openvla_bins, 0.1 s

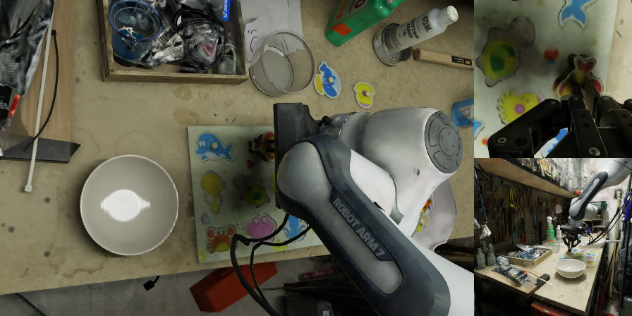R 65 -21 821, -48 -1 88, -3 -100 -2, 11. Camera 715, 48 -14 -87

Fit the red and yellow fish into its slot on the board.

128 128 128 128 128 128 0
